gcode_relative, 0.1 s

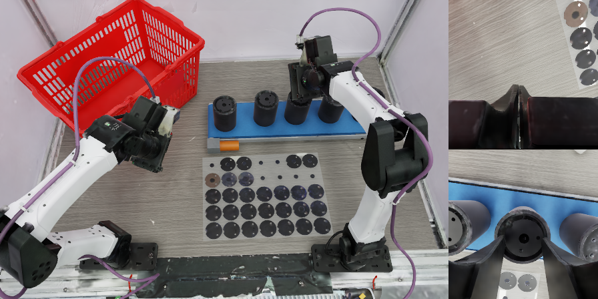R 445 -200 149, 62 11 -78, 17 -99 0, 45. L 196 195 170, 38 -14 -91, -35 -94 0, 0. Camera -201 4 945, 50 3 -87, 1 -100 -2

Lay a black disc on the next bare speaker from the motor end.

T1 G91 G1 X-0.1 Y0.3 Z0.0 A0.0 B0.0 C0.0 S39.3
